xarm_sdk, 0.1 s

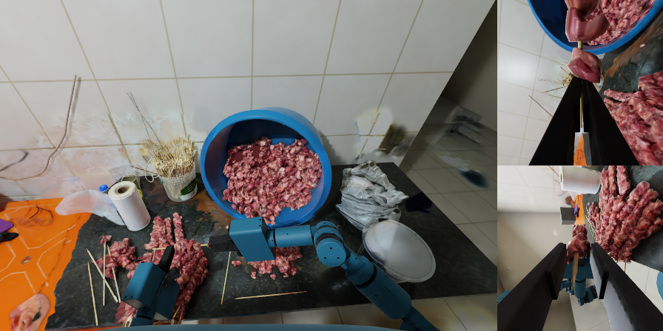R 385 87 246, 9 94 -32, -3 -32 -95, 25. L 393 227 199, 100 -8 0, -3 -33 -94, 2. Base. Camera 60 0 798, 77 -1 -63, 0 -100 1
right.set_servo_cartesian([385.4, 86.7, 246.3, -108.7, 0.1, -5.6])
right.set_gripper_position(297)
left.set_servo_cartesian([392.6, 227.0, 198.5, -90.3, -19.7, -94.5])
left.set_gripper_position(26)
base.move(0.0, 0.0, 0.0)

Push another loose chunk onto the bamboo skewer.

right.set_servo_cartesian([385.2, 81.9, 247.0, -108.7, 0.1, -5.6])
right.set_gripper_position(296)
left.set_servo_cartesian([392.7, 226.9, 198.6, -90.3, -19.6, -94.5])
left.set_gripper_position(0)
